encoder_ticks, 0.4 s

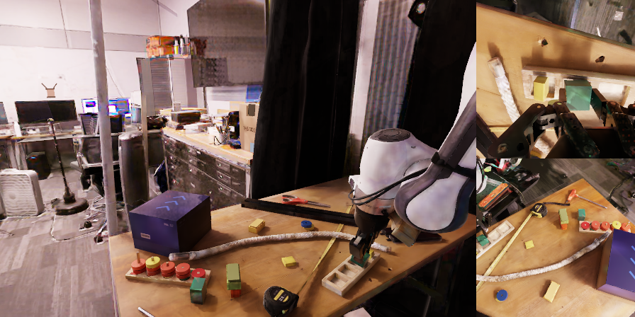R joints -22 -7 -7 -164 -41 169 11, 366 -169 48, 17 -21 -96, 2 98 -21, 31. Camera 136 475 469, 71 -66 -25, -69 -73 -2
1800,1964,1967,177,1579,3971,2169,31

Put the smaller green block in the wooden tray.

1865,1988,1928,195,1821,3939,1961,17
